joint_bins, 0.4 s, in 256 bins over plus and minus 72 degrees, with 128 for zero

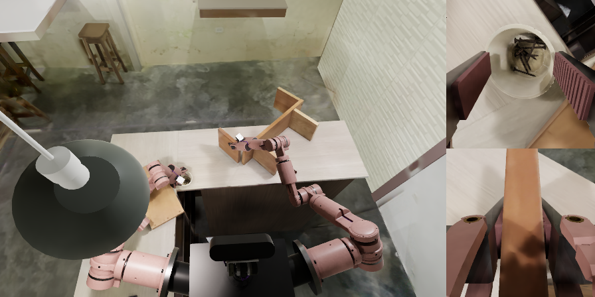R joints -39 101 98 -70 12 76 -23, 624 -33 161, 55 44 -71, 63 -77 1, 19. L joints -122 -85 121 -117 -27 113 67, 455 244 86, 26 -22 -94, -73 59 -34, 54. Camera -119 45 1260, 54 -2 -84, -5 -100 -1

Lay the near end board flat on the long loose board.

128 126 131 128 139 135 118 0 128 128 128 128 128 128 128 172
